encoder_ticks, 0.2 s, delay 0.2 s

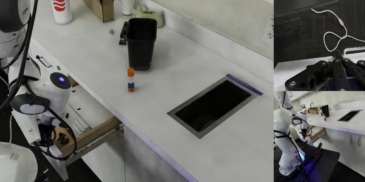R joints 27 20 7 -150 72 158 -21, 292 231 -72, -20 36 -91, 34 90 28, 0. Camera -142 -492 849, 63 41 -66, 55 -84 0
2352,2280,2122,338,2865,3844,1814,0

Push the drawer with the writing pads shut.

2386,2350,2061,423,2736,3928,1903,0
